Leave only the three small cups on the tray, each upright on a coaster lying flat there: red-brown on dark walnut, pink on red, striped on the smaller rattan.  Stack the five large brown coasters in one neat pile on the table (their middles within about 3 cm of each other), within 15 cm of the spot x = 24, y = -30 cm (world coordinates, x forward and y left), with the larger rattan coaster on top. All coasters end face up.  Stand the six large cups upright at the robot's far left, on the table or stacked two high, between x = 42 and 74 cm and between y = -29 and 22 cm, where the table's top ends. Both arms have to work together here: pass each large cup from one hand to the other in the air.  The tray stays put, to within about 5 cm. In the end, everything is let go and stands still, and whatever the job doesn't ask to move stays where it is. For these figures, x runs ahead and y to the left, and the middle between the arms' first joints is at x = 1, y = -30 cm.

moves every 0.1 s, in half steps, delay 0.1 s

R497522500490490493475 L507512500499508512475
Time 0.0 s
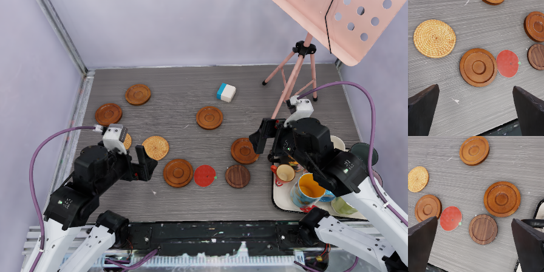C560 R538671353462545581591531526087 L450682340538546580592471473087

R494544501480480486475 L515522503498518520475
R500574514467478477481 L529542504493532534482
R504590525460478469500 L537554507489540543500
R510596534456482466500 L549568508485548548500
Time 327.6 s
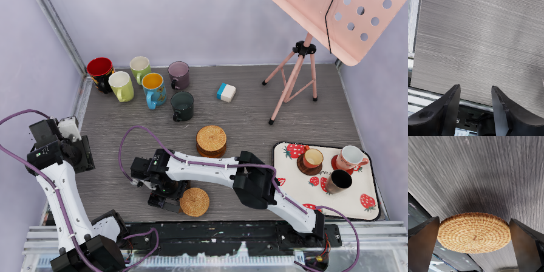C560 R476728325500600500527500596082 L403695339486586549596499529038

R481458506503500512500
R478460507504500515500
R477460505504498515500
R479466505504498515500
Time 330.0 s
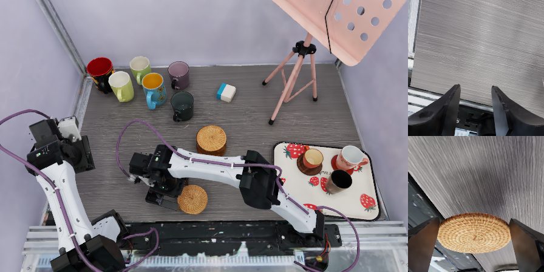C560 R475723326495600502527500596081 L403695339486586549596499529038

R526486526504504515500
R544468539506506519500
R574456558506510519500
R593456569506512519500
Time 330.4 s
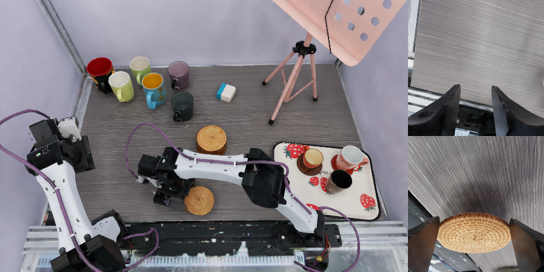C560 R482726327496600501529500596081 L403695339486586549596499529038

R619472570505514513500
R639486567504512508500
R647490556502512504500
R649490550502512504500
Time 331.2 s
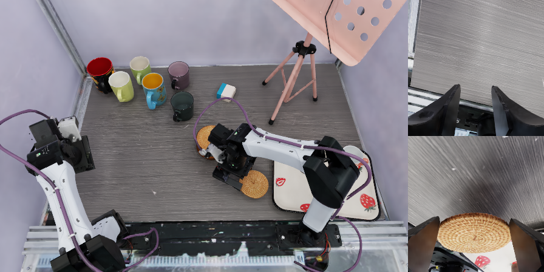C560 R530725342498600502548499588081 L403695339486586549596499529038

R651490495500508503500
R641492492502508504500
R616498502507508505500
R600506508508508506500
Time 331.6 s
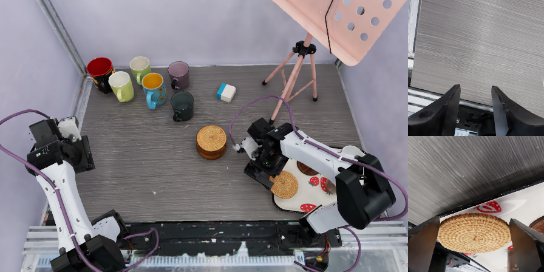C560 R555724342497600504557498582081 L403695339486586549596499529038

R568528512508506506500
R546548515508506506500
R520550507505504503500
R507542500500504503500
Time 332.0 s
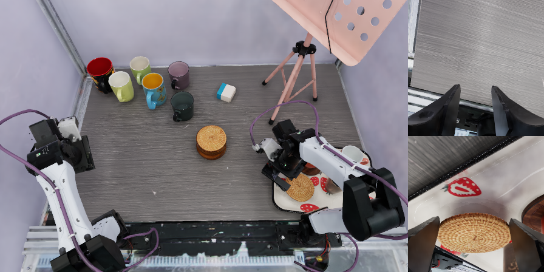C560 R568728341498600505563497577081 L403695339486586549596499529038

R500528497499502502500
R503524490494502501500
R501516491
R500510493
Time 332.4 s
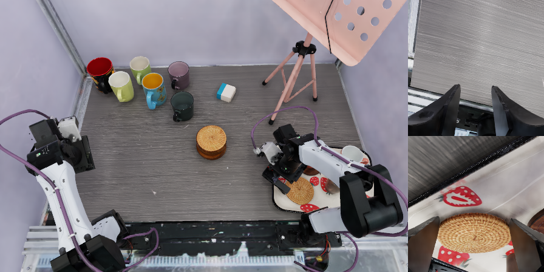C560 R569733340498600504564498577081 L403695339486586549596499529038

R500504497
hold
hold
hold
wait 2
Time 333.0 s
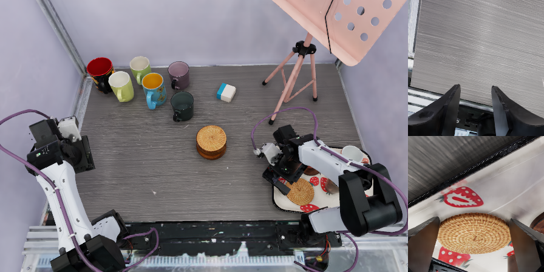C560 R569734340498600504564499577081 L403695339486586549596499529038

hold
hold
hold
R500502497499500502514
R498502499500500500506
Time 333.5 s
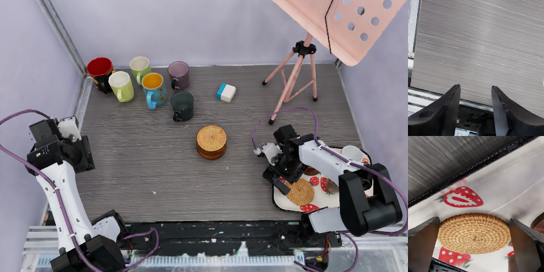C560 R569734340497600504564499577081 L403695339486586549596499529038

R500502497500500500505
R498502496
R498502496
R498502496
R498502496
R498502496
R492500501
R487498505
R484484508
R485468511
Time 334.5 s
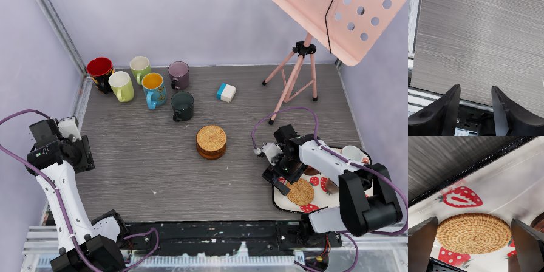C560 R569734340497600503564499577085 L403695339486586549596499529038

R487448511497502500500
R490428510
R491416513
R495414511503500500500
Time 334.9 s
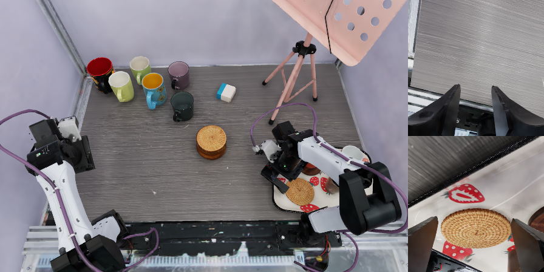C560 R567730341497600502565501576085 L403695339486586549596499529038

R495432507
R497450505
R499466502
R499472504
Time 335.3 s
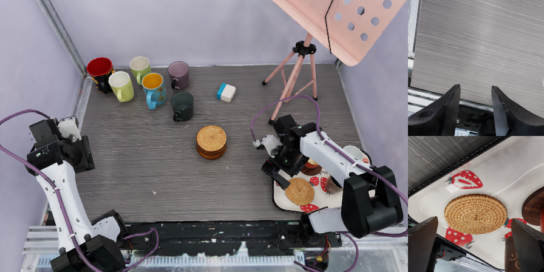C560 R567724341497600501565501576085 L403695339486586549596499529038

R496472509507498500500
R496474512509498501500
R499482509507498500500
R501492506
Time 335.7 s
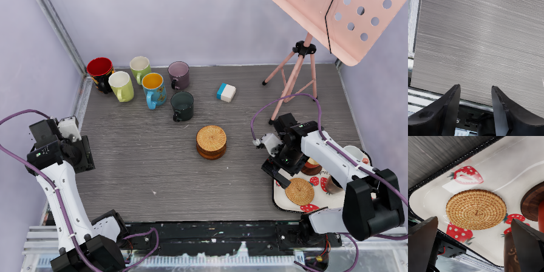C560 R566721341496600503564500577085 L403695339486586549596499529038

hold
hold
hold
hold
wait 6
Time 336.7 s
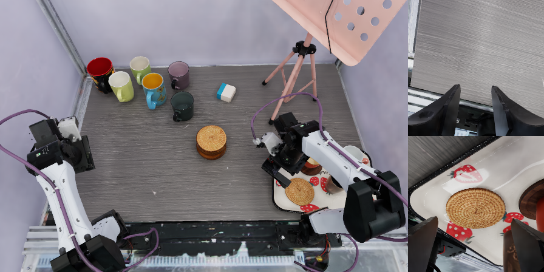C560 R566720341496600503564500577085 L403695339486586549596499529038

hold
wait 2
R511484498502516501494
R523470495506532502494
R543446489509552504489
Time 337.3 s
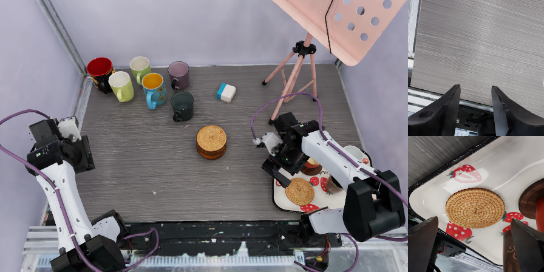C560 R566720342497600503565500576083 L403695339486586549596499529038

R560428479512566504489
R570422471514576505489
R574428465512580504489
R578448470515580506489
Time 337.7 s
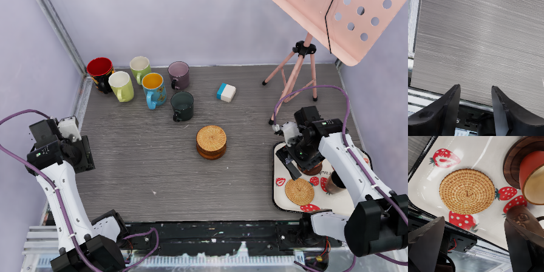C560 R575710342496599514585495552069 L403695339486586549596499529038

R578460480520580507489
R578476487524580505489
R576484493528580505489
R577492496529580504489
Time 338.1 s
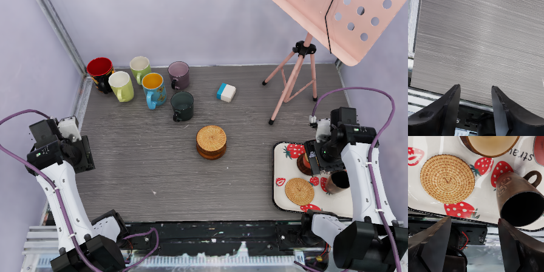C560 R588703338503597524599494512053 L403695339486586549596499529038

R578498497529580504489
R576506493529578504489
R575510487527578504489
R567512489525570503489
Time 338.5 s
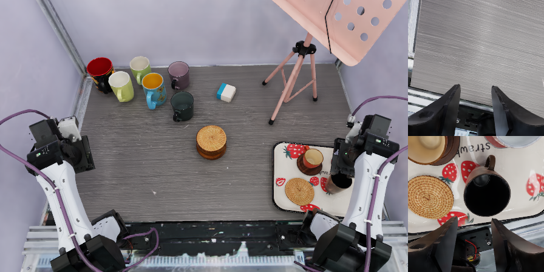C560 R601701336517593533595493470038 L403695339486586549596499529038

R559510490523562502491
R539514491516544502495
R527516487510530503500
R511514491508518503500
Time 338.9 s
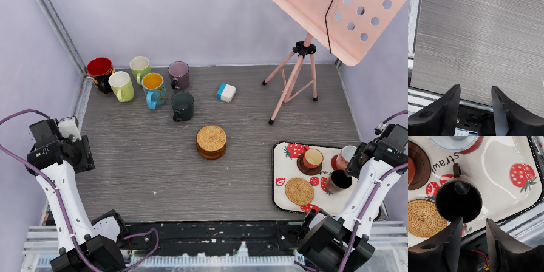C560 R610701333528590534581497441028 L403695339486586549596499529038

R505514496505510503500
R500512500505506503500
R497512500505504503500
R497514500505504503500
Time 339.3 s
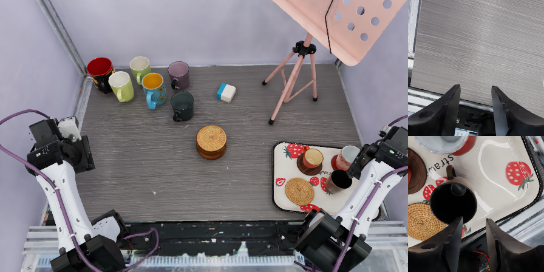C560 R611701332529590533579497439028 L403695339486586549596499529038

R497514500505504503500
R499510502
R500504503
hold
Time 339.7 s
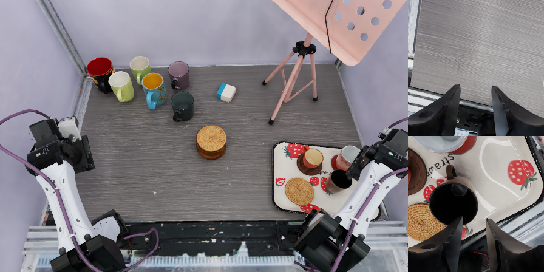C560 R611703332528590534578499437028 L403695339486586549596499529038

hold
hold
hold
R509514509503500495500
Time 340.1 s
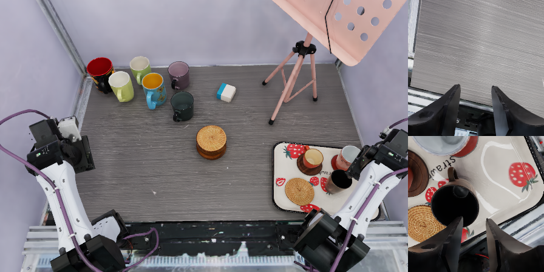C560 R611703332528589535578500437028 L403695339486586549596499529038

R519528518506500492500
R517540517506500492500
R514542515505500493500
R510538510
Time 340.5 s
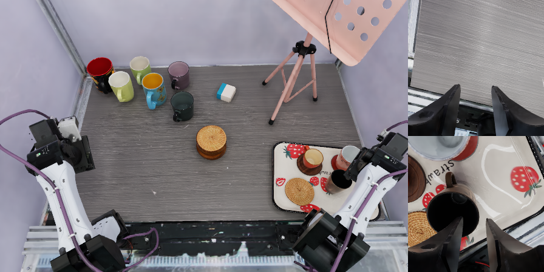C560 R612708333529589536578500437028 L403695339486586549596499529038

R507534507502498497500
R502534501498498499500
R496536495496498502500
R495528494
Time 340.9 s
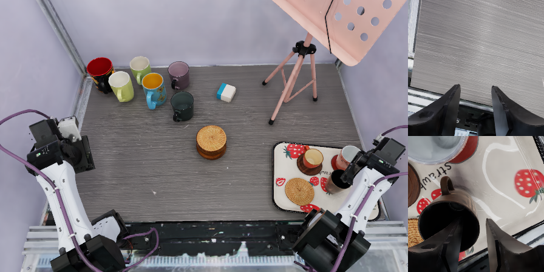C560 R612715333529589536578500437028 L403695339486586549596499529038

R497516498
hold
R503498502
hold
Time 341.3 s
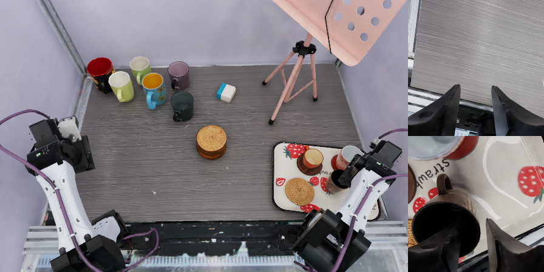C560 R611717332528589535578500437028 L403695339486586549596499529038

hold
R502500501498498499472
R502500501498498499472
R502500501498498499482
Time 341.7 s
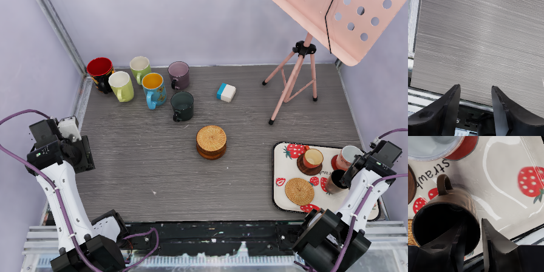C560 R611717332528589535578500437012 L403695339486586549596499529038

R500500500498498499495
R500498500498500499495
R500498500498500499495
R500484500
R500470500
R500452500
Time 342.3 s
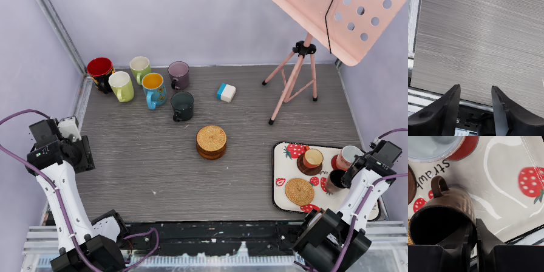C560 R611717332528590535578500437006 L403695339486586549596499529038

R502436501
R503446502
R503464500
R498484496
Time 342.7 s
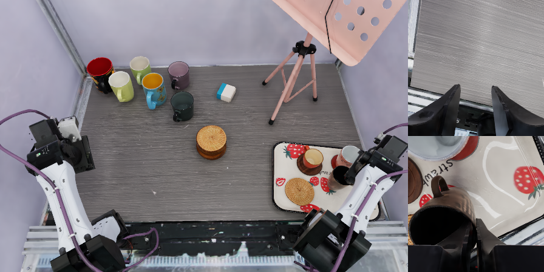C560 R611711333528589535578500437006 L403695339486586549596499529038

R500486497
R503484500
R503484502
R505484503
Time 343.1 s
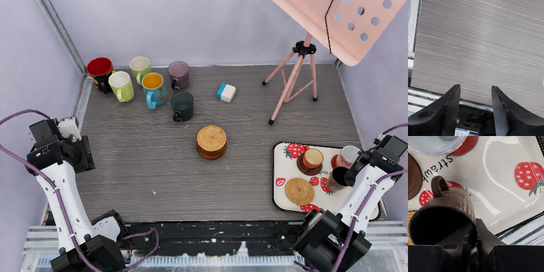C560 R610711332527590534578500437006 L403695339486586549596499529038

R505488503
R503494502
hold
hold
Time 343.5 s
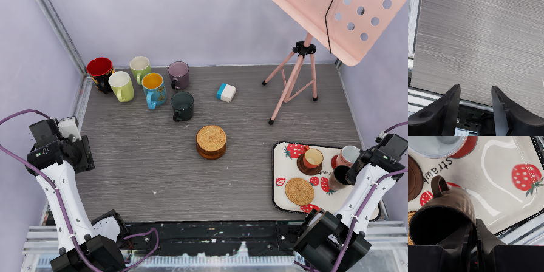C560 R611709332528590534578499437006 L403695339486586549596499529038

hold
R470504481497490505495
R442510461490478510495
R411510442490470510495
R392516428489466512495
R394524439493466510495
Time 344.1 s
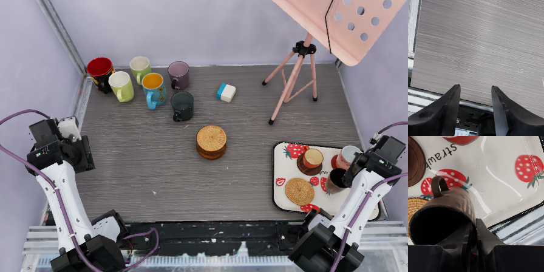C560 R605707329527589536583498444006 L403695339486586549596499529038

R402530452495468511495
R427528482497472508495
R448528504498478506495
R463528518498482506495
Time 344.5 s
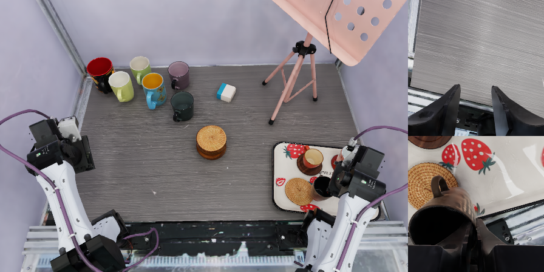C560 R592707324520588544592498462006 L403695339486586549596499529038

R475526521500486503495
R482526529502488501495
R483526534502486501495
R482526539502484501495
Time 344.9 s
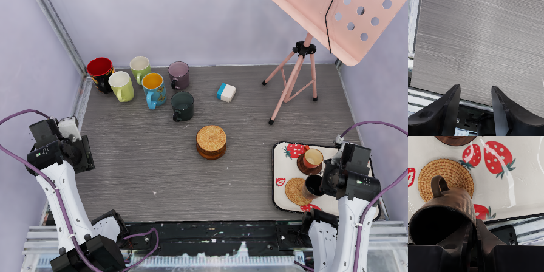C560 R587708327514587546596499473006 L403695339486586549596499529038

R482528539500484503495
R484534533500486503495
R486540527499490502495
R490546510496494502495
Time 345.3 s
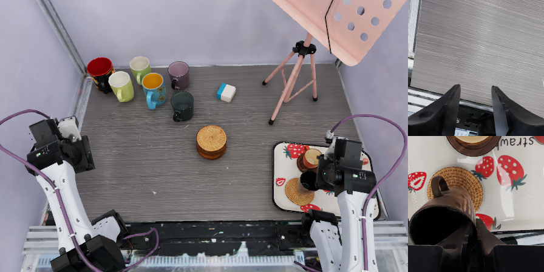C560 R585709332509587548599499483006 L403695339486586549596499529038

R492548497493498503495
R499540494493504503495
R498530496496504502495
R500520500
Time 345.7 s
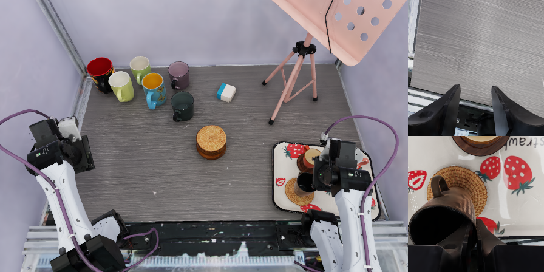C560 R584713332507589546599499486006 L403695339486586549596499529038

R500520500
R500520500
R500520500
R501516498
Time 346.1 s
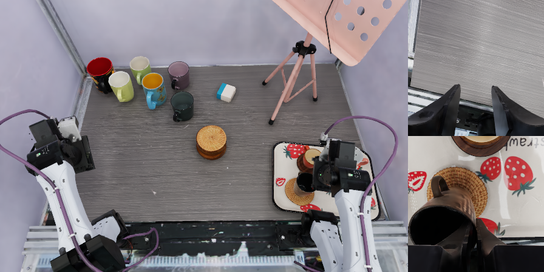C560 R584714332507589546599499486006 L403695339486586549596499529038

R500510500
hold
hold
hold
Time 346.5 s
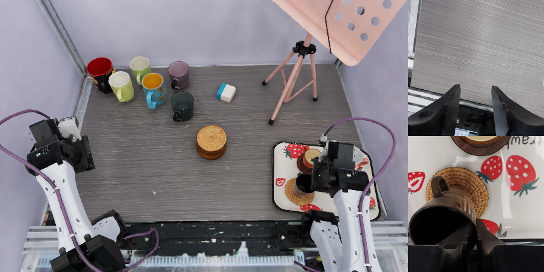C560 R583716332507589545599500485006 L403695339486586549596499529038

hold
hold
R501500498500500500529
R501500498500500500529
R501500498497500500525
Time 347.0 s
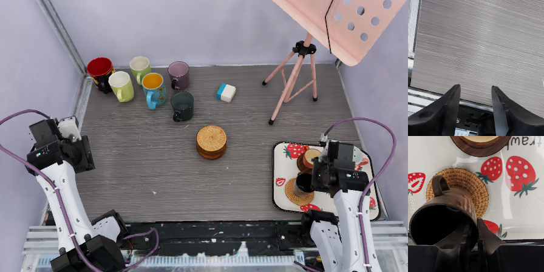C560 R583716332507588546599500485020 L403695339486586549596499529038

R500502497
R498502496
R498502496
hold
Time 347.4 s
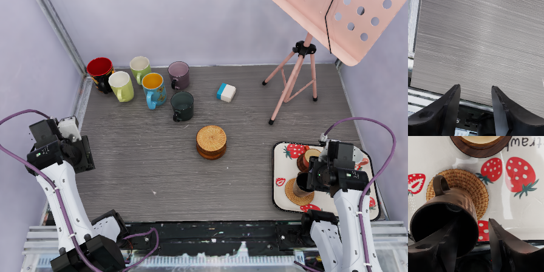C560 R584716333507589546599500485034 L403695339486586549596499529038

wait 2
R500480497
R500460497500498500500
R500438497500492500500
R497422500503486500500
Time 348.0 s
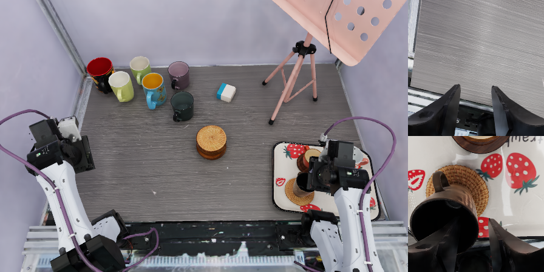C560 R583714332507590544599500485034 L403695339486586549596499529038

R503408510508478503500
R510400520512472504500
R525380537520474502500
R530366551528474503500
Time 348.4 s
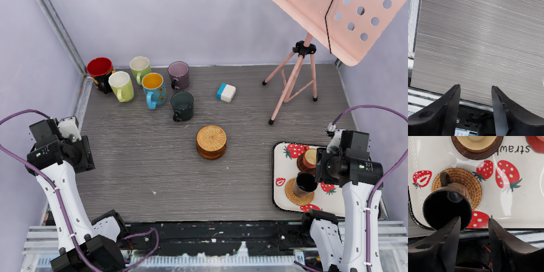C560 R586700334506587548599499489034 L403695339486586549596499529038

R533368553529478501500
R534376552529484501500
R528404540523490499500
R524422532518496498500
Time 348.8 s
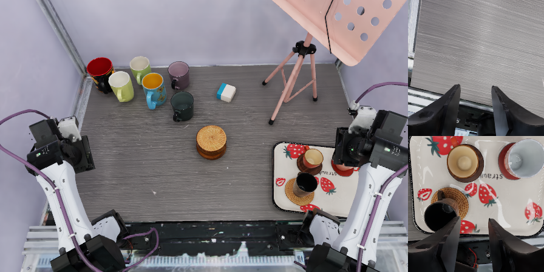C560 R594681342506581559600499492034 L403695339486586549596499529038

R512450518513496499500
R500468510510496500500
R493478503510494500500
R492482501507494500500
